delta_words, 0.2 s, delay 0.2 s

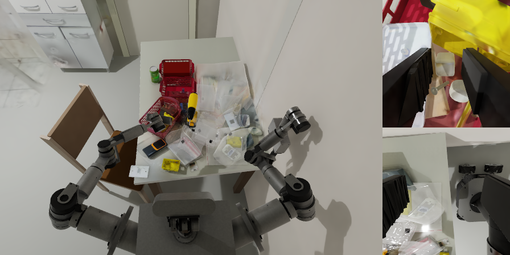R 411 1013 505, 0 100 -5, 3 -5 -100, 72. L -177 1196 784, 3 89 46, 99 5 -15, 29. Camera 1242, 1 85 53, 100 -1 0

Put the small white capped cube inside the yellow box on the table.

R right 0 tipaway 0 L left 1 close 29
